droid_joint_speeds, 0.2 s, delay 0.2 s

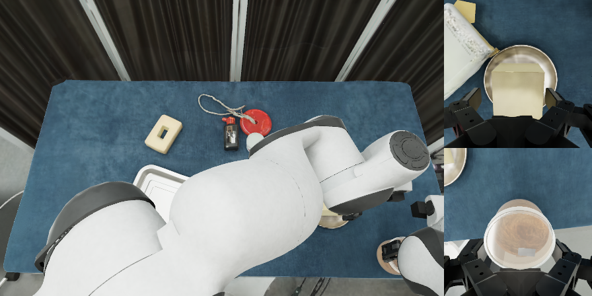R joints -2 -16 -36 -166 -24 142 -55, 243 -429 104, -17 2 -98, -10 -99 0, 82. L joints -38 39 -18 -97 18 134 -22, 400 -297 81, 2 0 -100, -100 -3 -2, 85. Camera 208 -16 859, 37 3 -93, 4 -100 -1

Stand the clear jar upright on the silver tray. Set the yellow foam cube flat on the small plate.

[0.00, 0.00, 0.00, 0.00, 0.00, 0.00, 0.00, 0.50, 0.14, -0.30, 0.01, -0.45, -0.12, 0.18, -0.02, 0.00]
